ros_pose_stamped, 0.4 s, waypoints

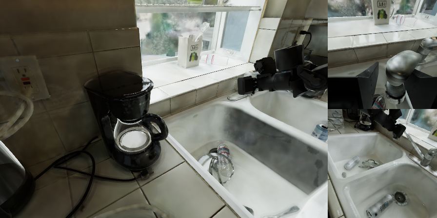R 655 25 150, 89 -22 -40, -24 -97 2, 35. Camera 332 633 411, 71 -46 -54, -55 -84 0
pose: {position: {x: 0.6553, y: 0.0246, z: 0.1498}, orientation: {x: 0.832, y: -0.094, z: 0.542, w: 0.073}}
gripper: {position: 0.0353}

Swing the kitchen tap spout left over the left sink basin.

pose: {position: {x: 0.6619, y: 0.0274, z: 0.1478}, orientation: {x: 0.833, y: -0.095, z: 0.541, w: 0.067}}
gripper: {position: 0.0349}
